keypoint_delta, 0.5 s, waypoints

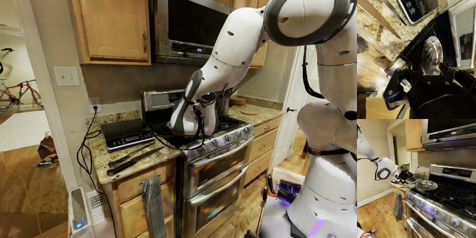R 38 319 795, -22 68 70, 17 -68 71, 84. Camera 450, 0 32 95, 100 -1 0

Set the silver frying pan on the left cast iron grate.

done
